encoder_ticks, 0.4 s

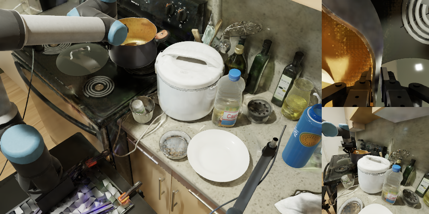R joints -179 -84 109 -123 -76 102, 529 199 156, 13 24 -96, -98 19 -8, 7. Camera -101 -677 925, 49 45 -74, 68 -74 0
8,1097,3289,649,1181,3211,7

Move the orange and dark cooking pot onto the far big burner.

14,1174,3295,547,1168,3282,0
